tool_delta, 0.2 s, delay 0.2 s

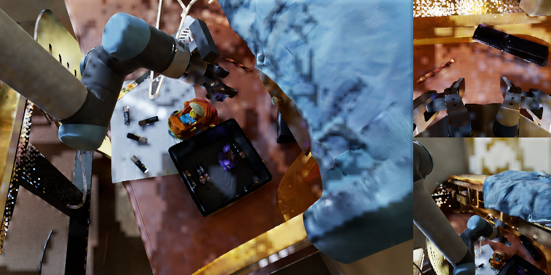R 48 625 465, 67 72 19, 30 -4 -95, 52. Camera 704, 0 89 46, 100 0 0

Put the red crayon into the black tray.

R502402531487509518501
